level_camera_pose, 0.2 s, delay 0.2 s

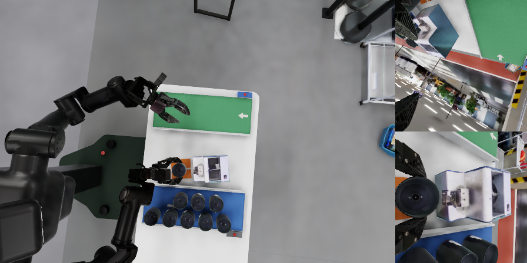R -85 1198 -101, 71 71 1, 1 0 -100, 69. L -51 1016 122, 80 34 -50, 50 -83 24, 94. Camera 1283, -1 100 8, 100 1 0
R479799225571571501501500400069 L487754281580534450550417524094

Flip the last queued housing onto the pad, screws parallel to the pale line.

R479804225571571501501500400035 L487754280580533450550417524094
